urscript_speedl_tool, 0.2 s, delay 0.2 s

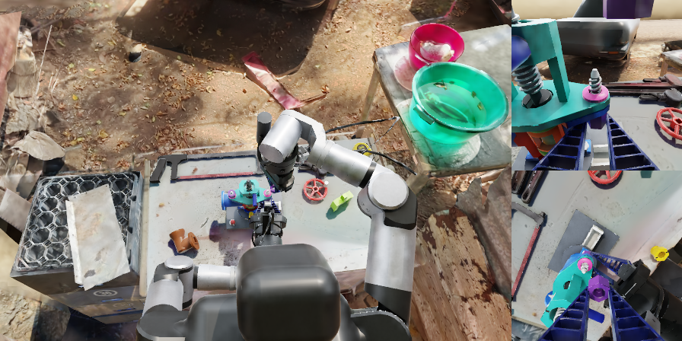R 43 948 407, 1 100 0, 58 0 -81, 24. L 23 1066 414, 0 18 98, 100 0 0, 25. Camera 1204, -1 90 44, 100 2 0

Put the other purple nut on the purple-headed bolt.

speedl(in_tool([-0.012, -0.021, 0.036, 0.00, 0.00, 0.01]), a=5) # right
rq_move(230) # right
speedl(in_tool([0.000, 0.000, 0.000, 0.00, 0.00, 0.00]), a=5) # left
rq_move(231) # left
